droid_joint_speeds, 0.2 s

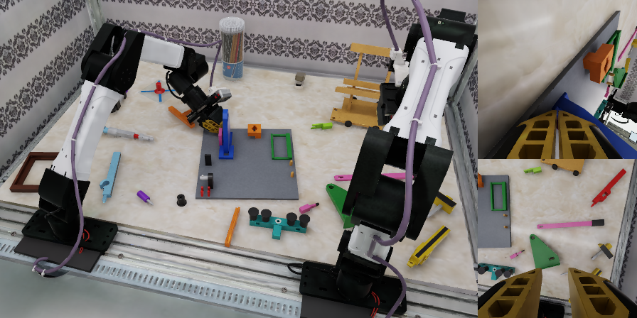R joints -15 66 77 -78 -10 -24, 235 -335 249, 41 7 -91, 19 -98 1, 25. L joints -13 138 104 -58 49 1, 394 66 23, -23 -71 -67, -16 -65 74, 0. Camera -433 -181 755, 69 17 -70, 23 -97 -1

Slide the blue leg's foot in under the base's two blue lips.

[0.00, 0.00, 0.00, -0.01, 0.00, 0.00, 0.73, 0.00, 0.01, 0.01, -0.04, 0.01, 0.04, 1.00]
